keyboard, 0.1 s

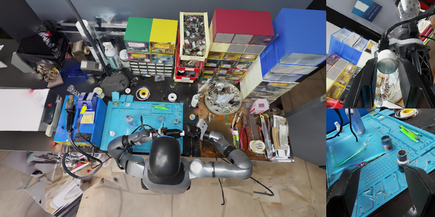R 119 916 239, -87 30 39, 47 29 83, 50. L 82 830 191, 99 -11 2, 11 89 -43, 23. Camera 1007, 0 93 36, 100 0 0

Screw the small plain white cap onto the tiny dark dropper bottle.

R> a3 f13 w8 i3 e2 l1 L> x16
